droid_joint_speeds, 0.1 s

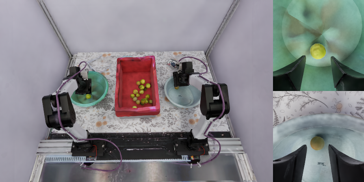R joints 3 104 64 -18 -2 -3, 412 -279 57, 54 7 -84, 11 -99 -1, 46. L joints 10 95 60 -31 4 9, 345 361 68, 42 0 -91, 1 -100 0, 50. Camera -167 17 956, 50 0 -86, -1 -100 -1

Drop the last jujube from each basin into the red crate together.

[0.01, 0.06, -0.05, 0.11, 0.00, 0.00, 0.47, 0.03, 0.09, -0.02, 0.07, 0.04, 0.05, 0.41]
